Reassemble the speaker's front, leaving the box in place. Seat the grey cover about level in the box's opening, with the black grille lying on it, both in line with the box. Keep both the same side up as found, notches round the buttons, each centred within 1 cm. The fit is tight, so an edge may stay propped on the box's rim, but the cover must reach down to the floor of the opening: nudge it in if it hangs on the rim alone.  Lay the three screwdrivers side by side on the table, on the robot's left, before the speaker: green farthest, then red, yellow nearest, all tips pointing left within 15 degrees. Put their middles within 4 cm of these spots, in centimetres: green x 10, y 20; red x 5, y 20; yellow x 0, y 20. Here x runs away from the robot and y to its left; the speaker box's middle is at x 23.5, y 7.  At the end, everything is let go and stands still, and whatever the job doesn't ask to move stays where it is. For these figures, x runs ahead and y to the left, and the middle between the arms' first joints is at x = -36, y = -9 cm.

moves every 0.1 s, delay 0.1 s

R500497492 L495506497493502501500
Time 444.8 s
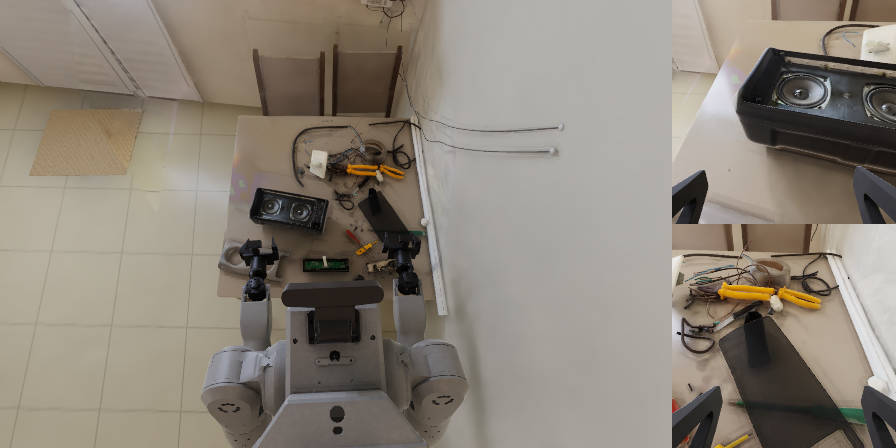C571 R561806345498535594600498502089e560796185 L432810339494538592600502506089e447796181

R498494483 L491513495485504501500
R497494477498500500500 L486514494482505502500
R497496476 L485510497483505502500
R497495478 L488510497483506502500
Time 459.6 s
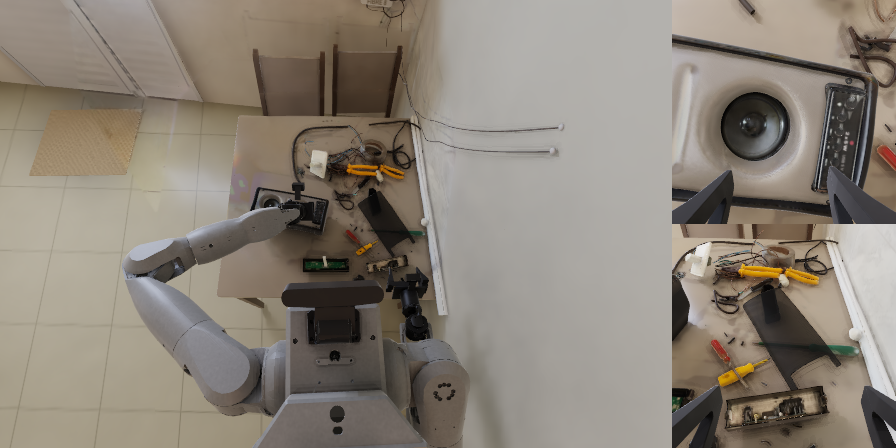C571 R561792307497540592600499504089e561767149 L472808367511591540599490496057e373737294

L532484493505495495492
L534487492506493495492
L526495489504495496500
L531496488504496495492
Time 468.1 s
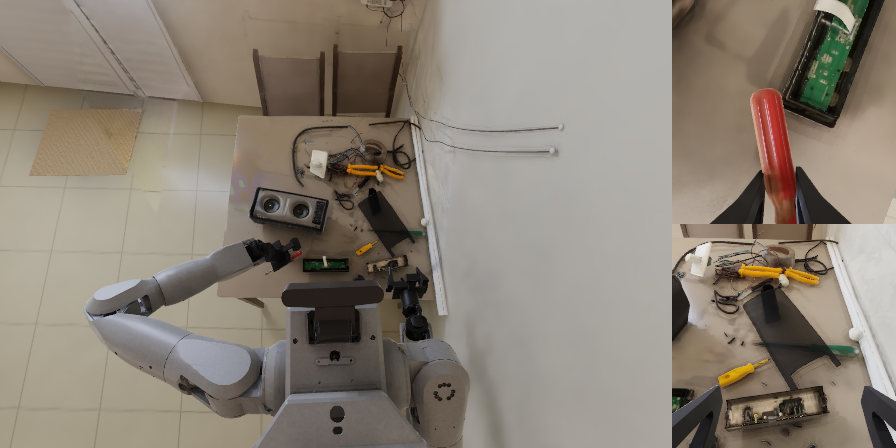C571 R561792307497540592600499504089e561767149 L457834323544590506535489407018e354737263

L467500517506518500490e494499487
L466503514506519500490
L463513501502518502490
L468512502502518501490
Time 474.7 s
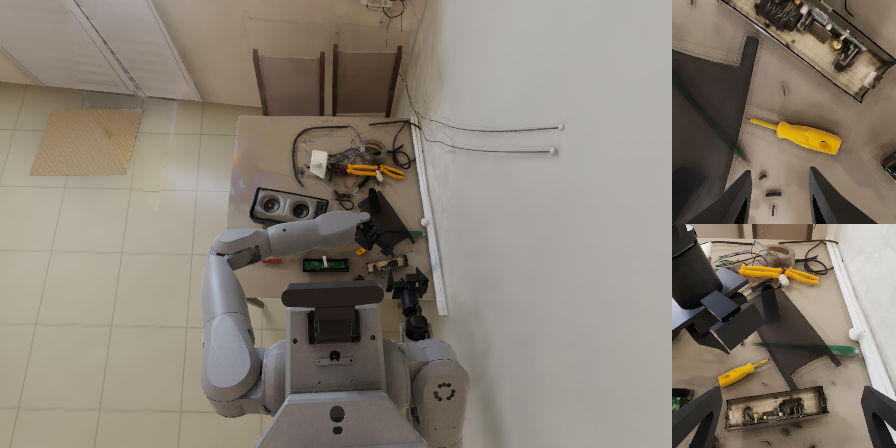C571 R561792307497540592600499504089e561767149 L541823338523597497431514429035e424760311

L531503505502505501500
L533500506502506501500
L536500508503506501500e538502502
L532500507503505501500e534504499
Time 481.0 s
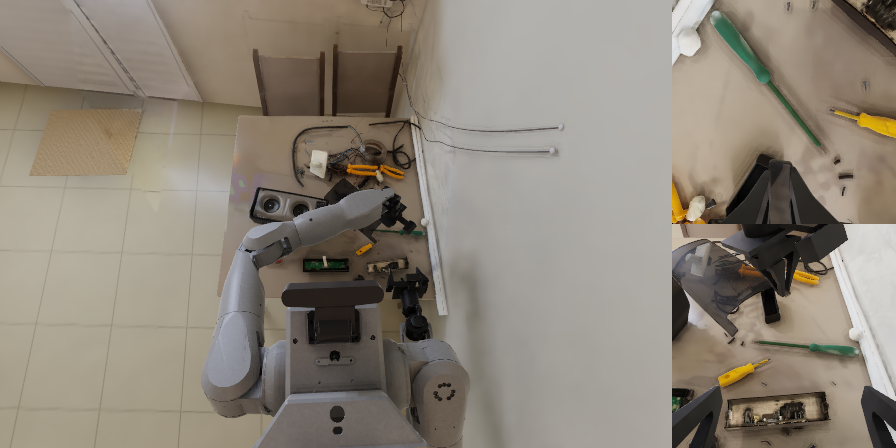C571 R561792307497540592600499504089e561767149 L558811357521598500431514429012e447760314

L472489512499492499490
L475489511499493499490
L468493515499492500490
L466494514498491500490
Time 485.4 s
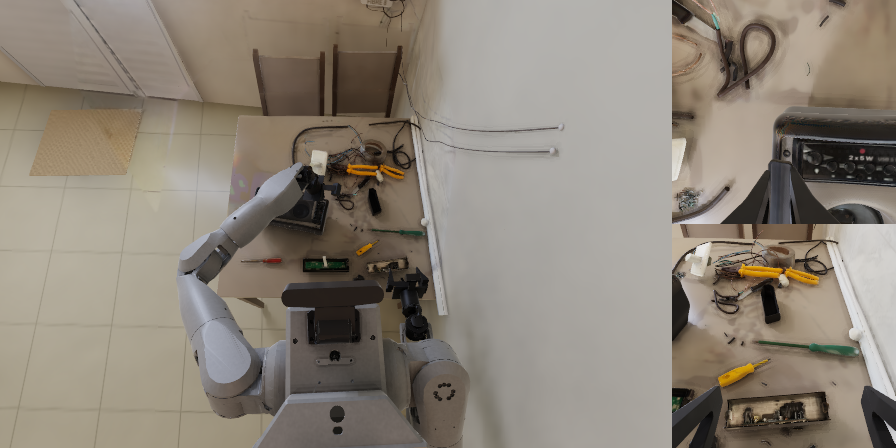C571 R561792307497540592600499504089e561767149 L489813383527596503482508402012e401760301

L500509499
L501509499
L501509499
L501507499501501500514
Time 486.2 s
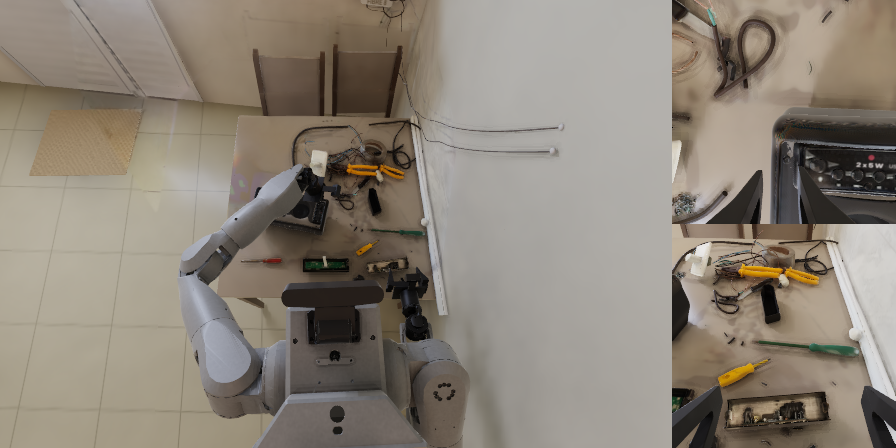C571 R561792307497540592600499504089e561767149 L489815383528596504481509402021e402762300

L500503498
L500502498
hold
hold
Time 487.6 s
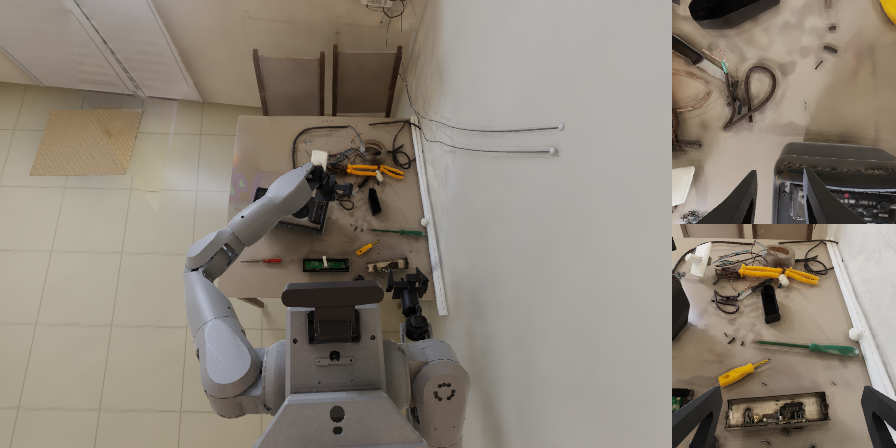C571 R561792307497540592600499504089e561767149 L501807380531595503483509402028e406761303

L531508490498499498500
L532507490498499498507
L534508489499499497506e526516496
L532508489499499497500e525516495
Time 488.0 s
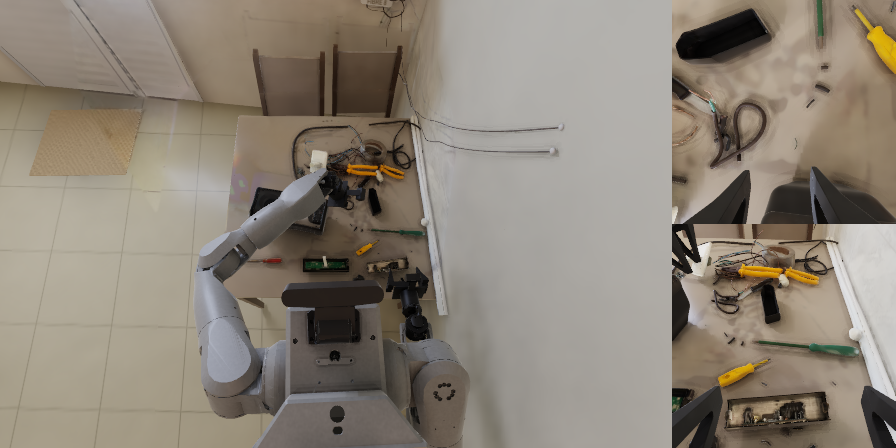C571 R561792307497540592600499504089e561767149 L514811375533594501485506401038e415766303

L534512486498499497506
L534513487497499498506
L532510489
L533509489498499498500
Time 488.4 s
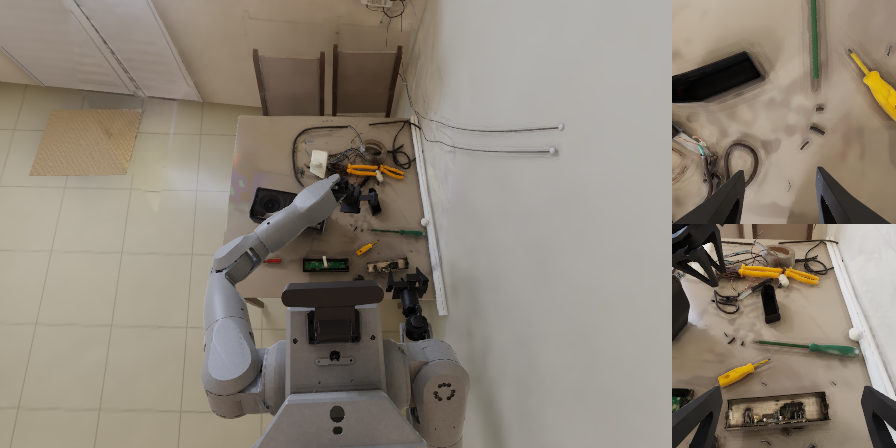C571 R561792307497540592600499504089e561767149 L527815372536593500487505401043e424771302

L534510488499499497500
L530511489499499497500e525514490
L530512488498499497500e527514489
L532513488498499497500
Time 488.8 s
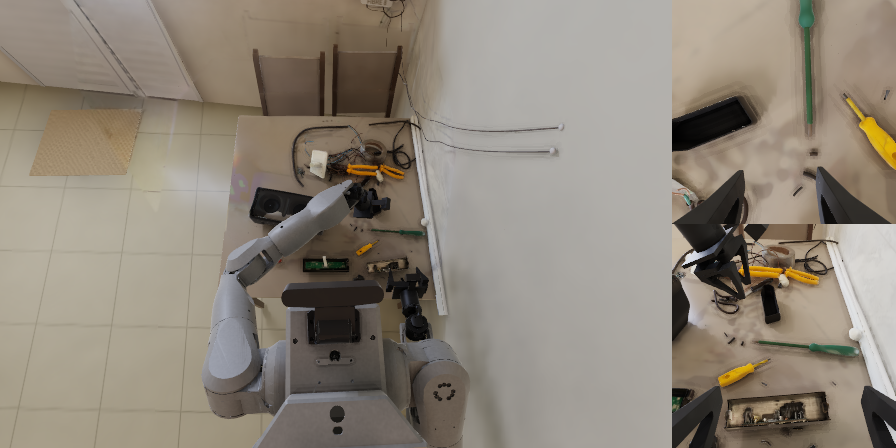C571 R561792307497540592600499504089e561767149 L539819368540592499488504401043e434775300

L531512488498499498500
L532511488498499498500
L533512489498499497500
L530512490498499498500
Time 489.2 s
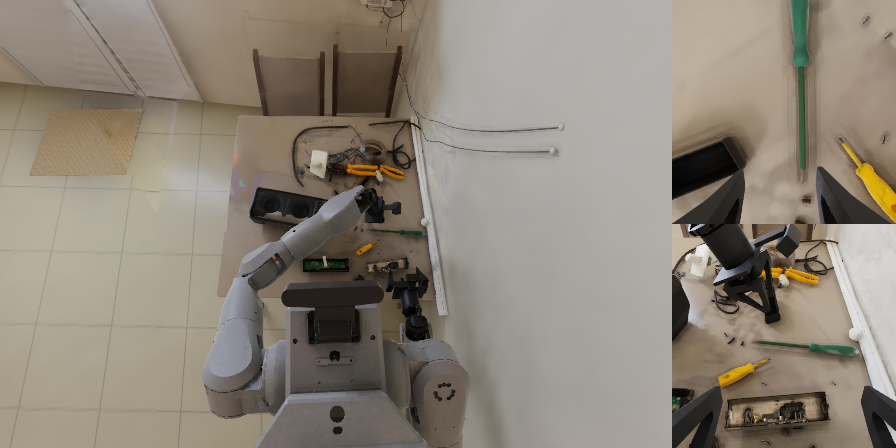C571 R561792307497540592600499504089e561767149 L550824365542591498490503401043e442779298

L531513488498499498500
L531512489499499497500e529508487
L529510489498499497500e527508487
L519508491
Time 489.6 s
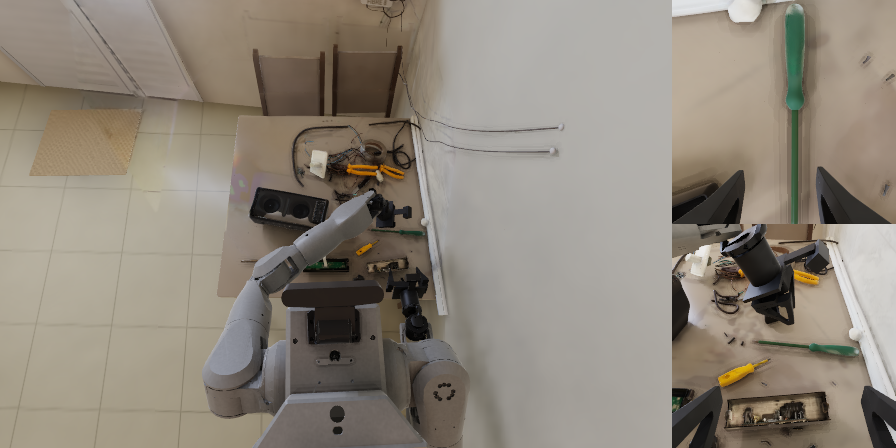C571 R561792307497540592600499504089e561767149 L563829362545589498492501400043e453781294

L514508494
L511509498
L510509499
L510507498
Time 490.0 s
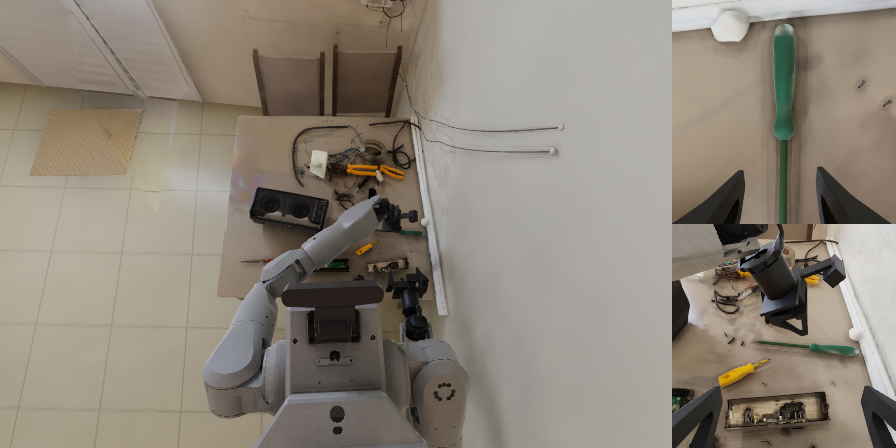C571 R561792307497540592600499504089e561767149 L568833359546589496493500400044e460783292

L507502499
L505503499
L503506500
L503508500
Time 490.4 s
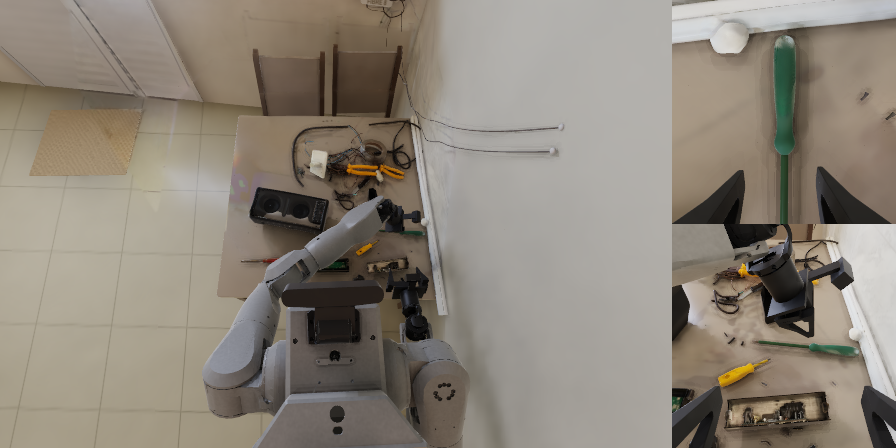C571 R561792307497540592600499504089e561767149 L571834359546588497493500400044e462783292

L503508499
L505506499
L504504499
L502502500
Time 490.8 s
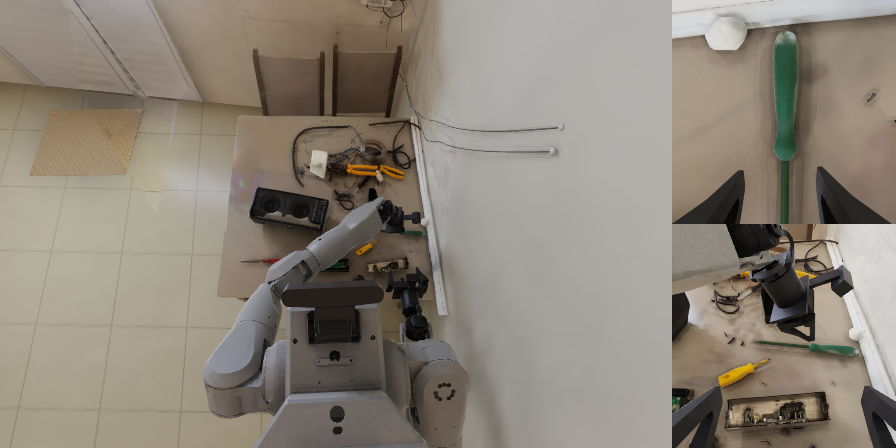C571 R561792307497540592600499504089e561767149 L572837359546589497493500400044e464783291

hold
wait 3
L505510499500500499500
L509517497
L511520493499501500500
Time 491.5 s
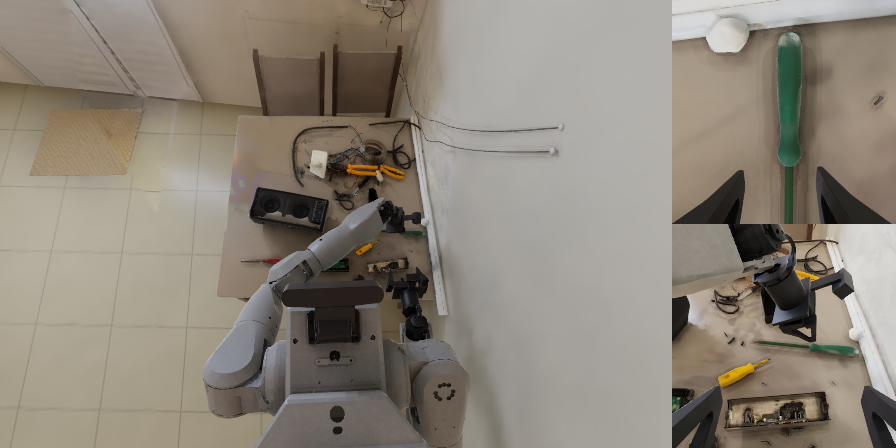C571 R561792307497540592600499504089e561767149 L573840359547588497493501400044e465783291

L509513493
L508509497
L506508500
L505508500
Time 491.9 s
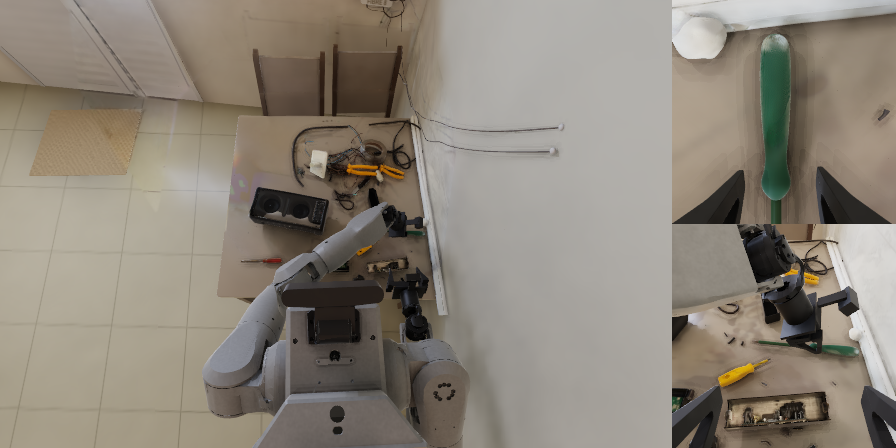C571 R561792307497540592600499504089e561767149 L577846357547588496491500400044e470783289

L504506500e502496505
L504505500e501495506
L503506500
L502504505
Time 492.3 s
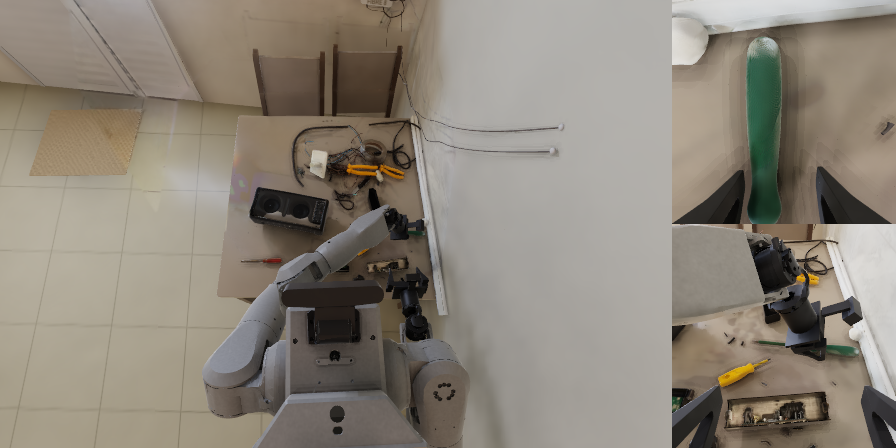C571 R561792307497540592600499504089e561767149 L579850355547588495491499400044e471782289

L502502503
L502500501500500499460
L502499500500500499460
L500499501500500500471
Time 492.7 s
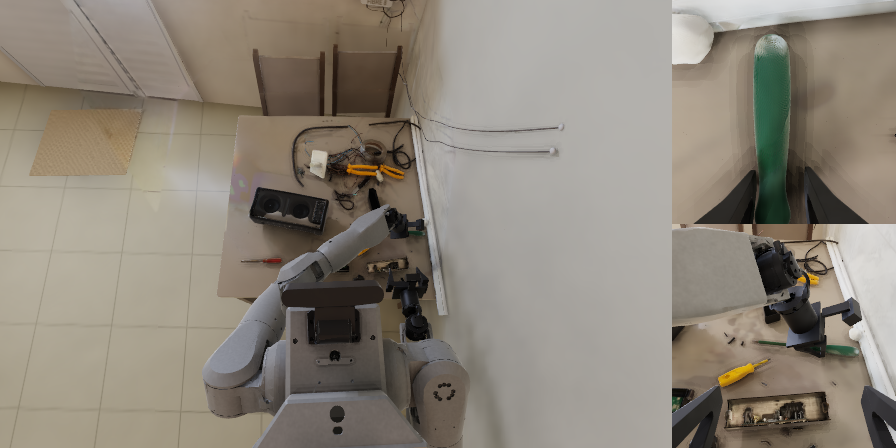C571 R561792307497540592600499504089e561767149 L579851357547588496491500400024e473782290

L499499501500500500483
L500499501500500500483
L500500501500500500483
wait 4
L500491500
L500482500
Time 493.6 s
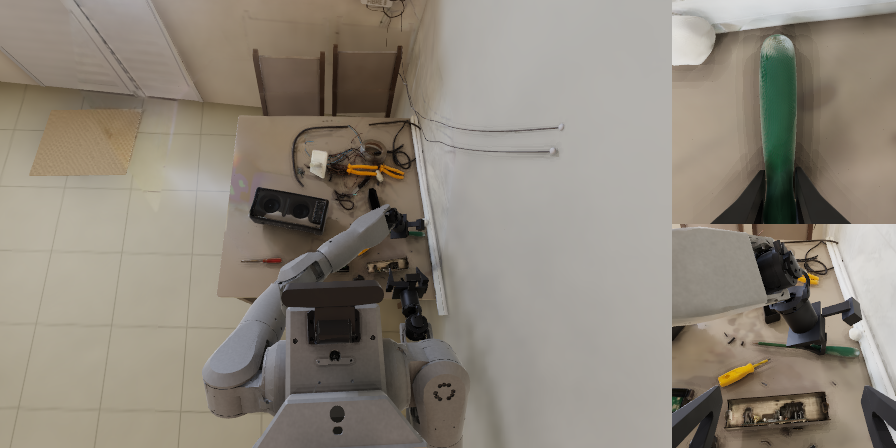C571 R561792307497540592600499504089e561767149 L579851357547588496491500400018e472782290

L494468498
L488461497
L475473493500499500490
L466489490
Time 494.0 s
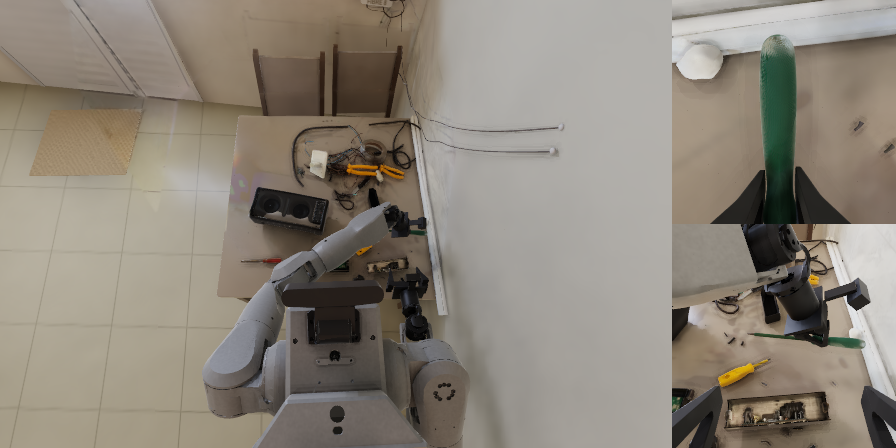C571 R561792307497540592600499504089e561767149 L577838354547588496491500400018e465783291

L465498489
L464503485
L464500484500499500490
L468497485
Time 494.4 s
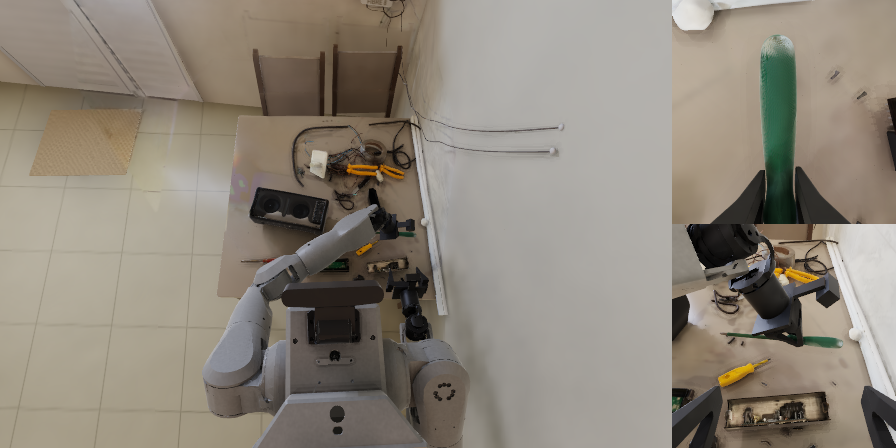C571 R561792307497540592600499504089e561767149 L564836350547588497492500400018e451786288

L467497485
L466496485500498500490
L468495486
L466498486
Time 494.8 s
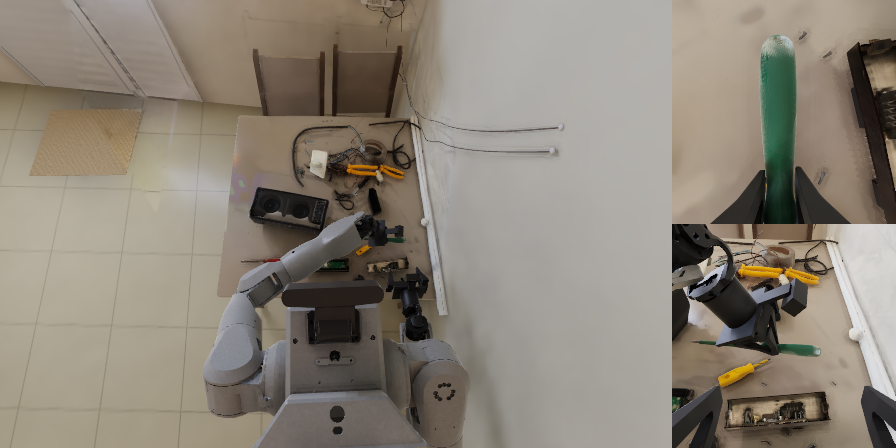C571 R561792307497540592600499504089e561767149 L553834344548588498493501400018e438789283

L465498484
L468496485
L467496487499499501490e472505481
L465497486e472505478
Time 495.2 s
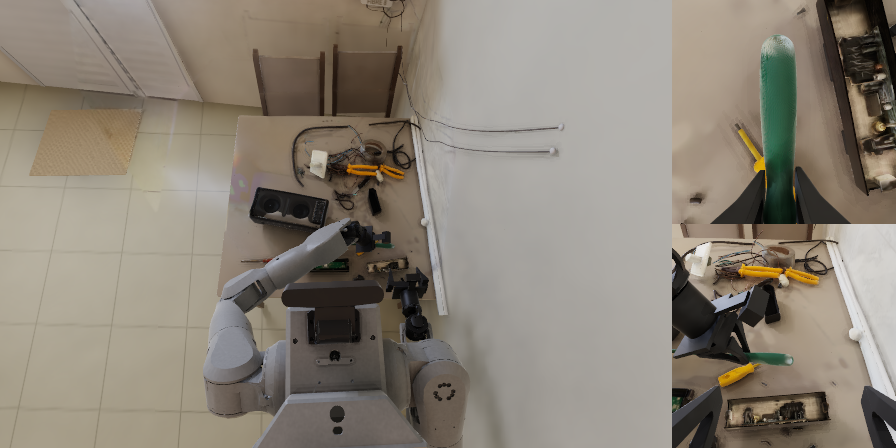C571 R561792307497540592600499504089e561767149 L540833338547588498494501400018e425790278

L470498486
L468500483499499500490
L464499487
L467498490
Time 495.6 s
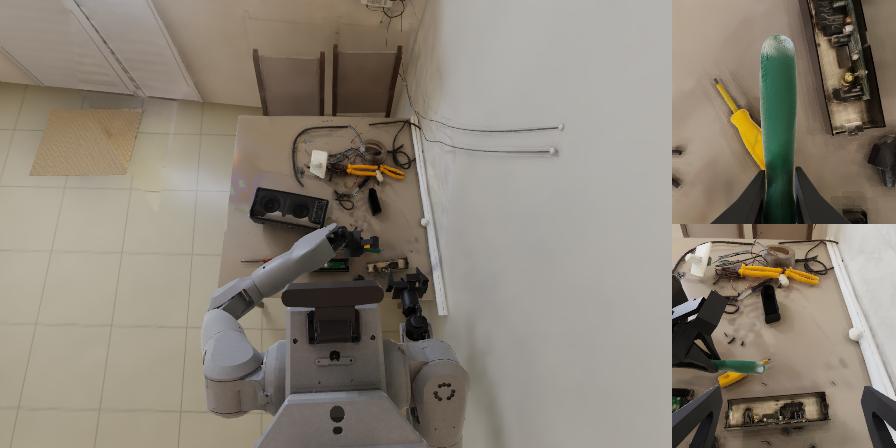C571 R561792307497540592600499504089e561767149 L528831332547588498495500400018e415791270

L466500492
L464499492500499500490e474499477
L470497493e479500478
L468501493
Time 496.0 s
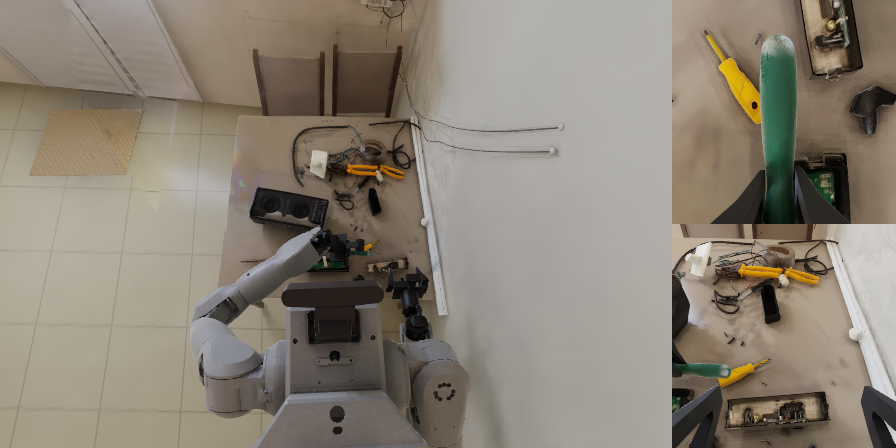C571 R561792307497540592600499504089e561767149 L515830330547588500497501400018e404790263

L466504489498500500490
L469500494
L465502500
L465502499500499500490e478493481
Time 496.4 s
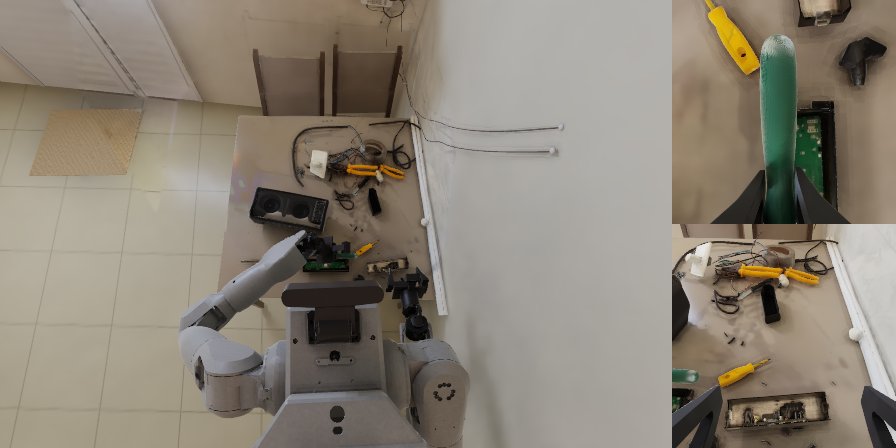C571 R561792307497540592600499504089e561767149 L502831327547588499498500400018e396788256

L469500499e482495482
L468503499
L466506497
L469503500499499500490
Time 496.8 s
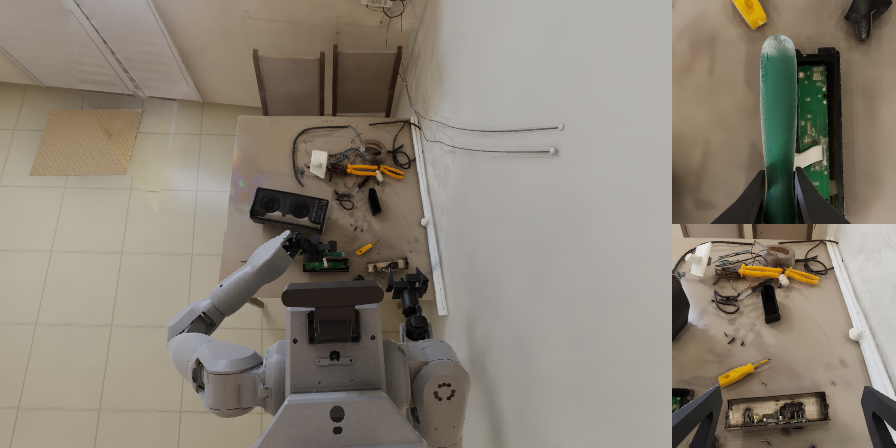C571 R561792307497540592600499504089e561767149 L490831328548588500498500400018e388785251

L466503506
L466503507
L468504507
L466505508
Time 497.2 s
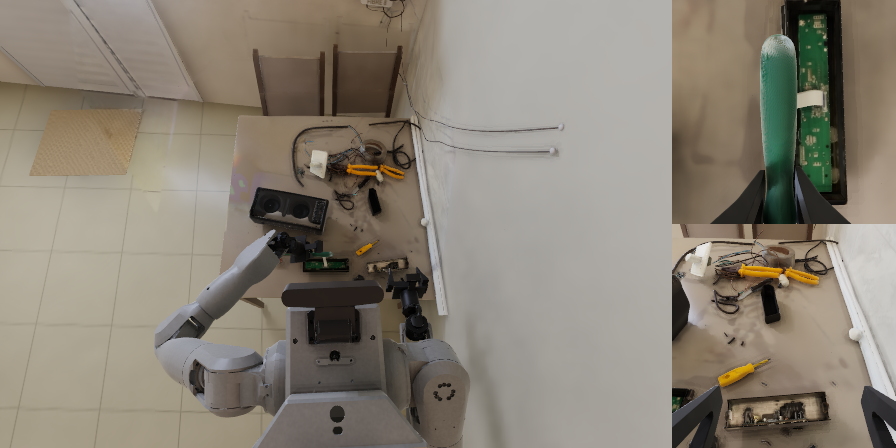C571 R561792307497540592600499504089e561767149 L478833329548588499499500400018e381781247

L465505508500499501490
L467505507e488492491
L466506507
L465506508500499500490
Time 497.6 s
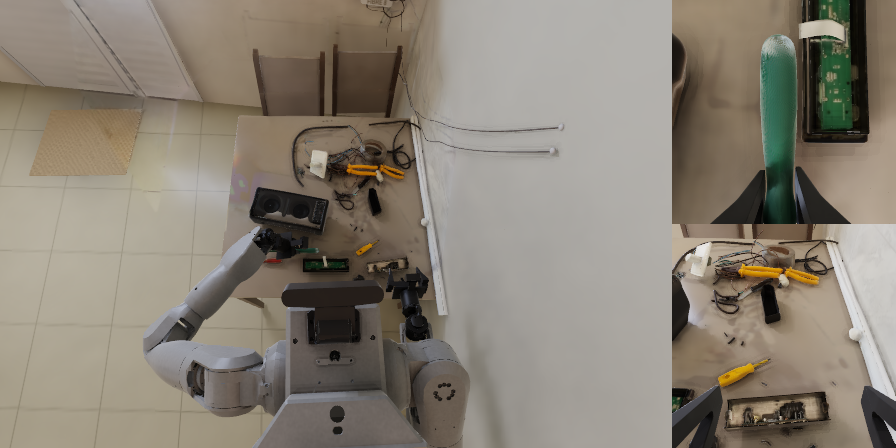C571 R561792307497540592600499504089e561767149 L464834333547588501500501400018e376777245

L469505506
L466505507
L465505509500499500490
L467504509
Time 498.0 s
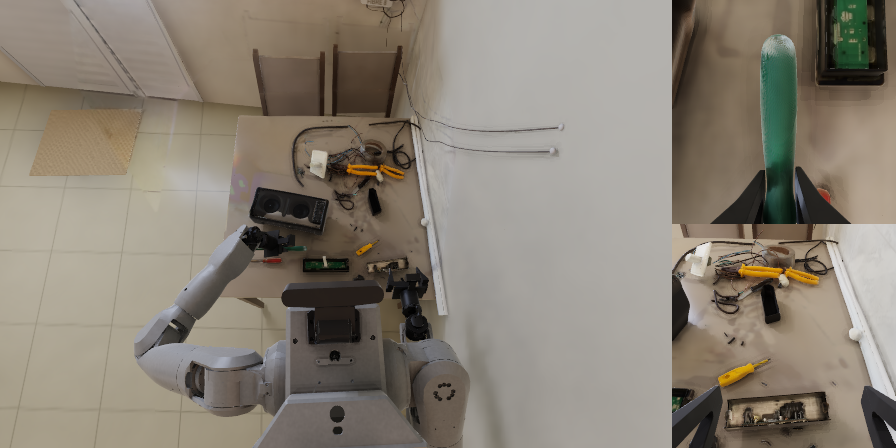C571 R561792307497540592600499504089e561767149 L452836336548588501501501400018e372773242

L466507509
L469509507499499501490
L474507506
L485511503
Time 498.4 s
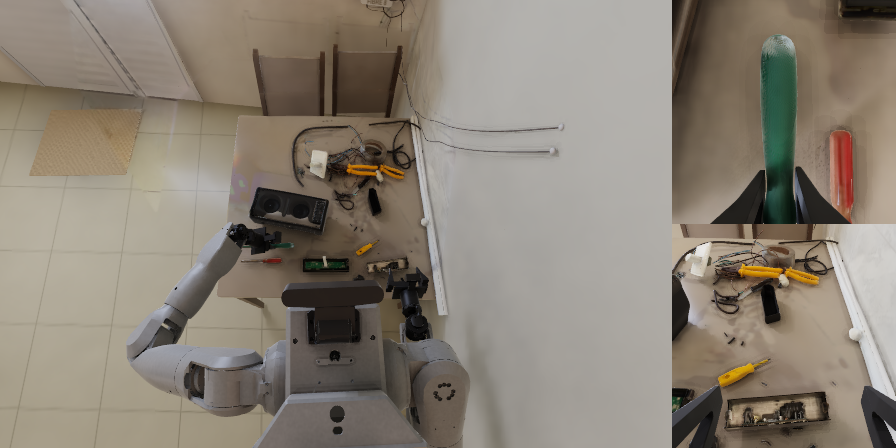C571 R561792307497540592600499504089e561767149 L439839339547588502502500400018e369770242

L494514501
L498515500
L501514499
L501511499
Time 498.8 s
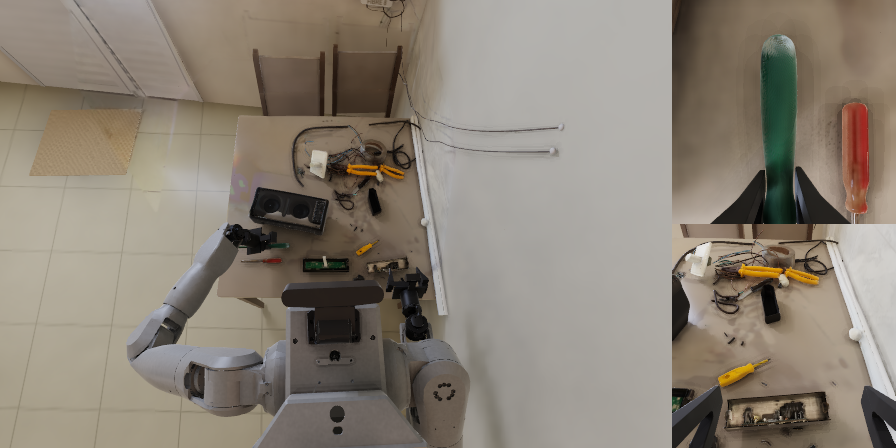C571 R561792307497540592600499504089e561767149 L434844340546589501503500400018e369771242

L500507501
L500506500
L501506500
L501507500
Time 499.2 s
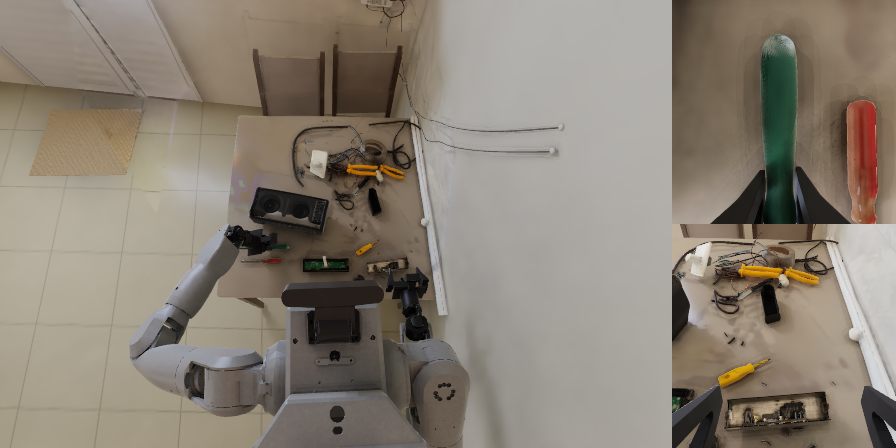C571 R561792307497540592600499504089e561767149 L434847340547588501503500400018e370772242

L502508500
L502505500500500499519
L502501500501500499519
L501499500501500500516
